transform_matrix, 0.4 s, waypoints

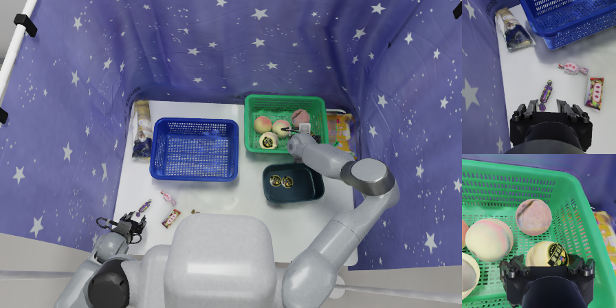R 623 -358 40, 48 -21 -85, -6 -98 21, 89. L 239 320 64, 55 -2 -83, -30 -94 -17, 42. Camera 29 -48 1416, 34 1 -94, 5 -100 1
right matrix: 0.873 -0.059 0.485 0.623 0.051 -0.976 -0.211 -0.358 0.485 0.209 -0.849 0.040; gripper: 0.089
left matrix: 0.777 -0.299 0.553 0.239 -0.346 -0.938 -0.021 0.320 0.526 -0.175 -0.833 0.064; gripper: 0.042

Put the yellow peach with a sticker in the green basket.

right matrix: 0.876 -0.055 0.479 0.603 0.055 -0.976 -0.212 -0.349 0.479 0.212 -0.852 0.070
left matrix: 0.776 -0.301 0.554 0.254 -0.348 -0.937 -0.022 0.321 0.526 -0.176 -0.832 0.044
